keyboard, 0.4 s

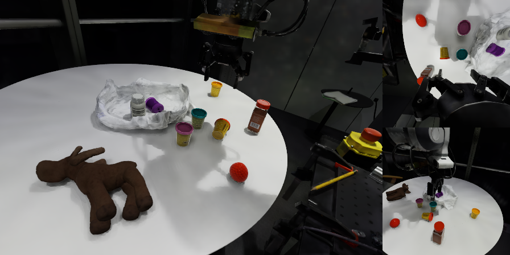R 113 201 526, 4 100 -2, -89 4 46, 83. Camera 351, 8 57 82, 99 -13 0

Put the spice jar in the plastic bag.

> d99 f2 w3 e3 x1
